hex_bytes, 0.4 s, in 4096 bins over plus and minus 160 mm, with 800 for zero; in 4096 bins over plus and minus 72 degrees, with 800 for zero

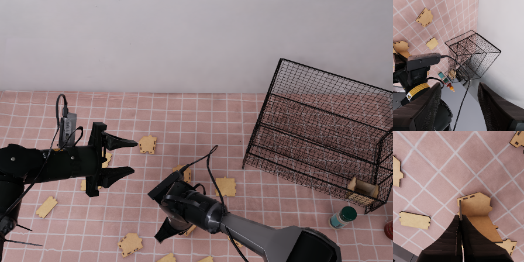R -33 881 203, 0 100 -1, 72 0 69, 2. L -135 653 287, 76 56 34, 17 -66 73, 50. Camera 939, 0 88 47, 100 -1 0

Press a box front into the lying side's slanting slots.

7FC7FF7FB7F980E803D488008008008008008007E5
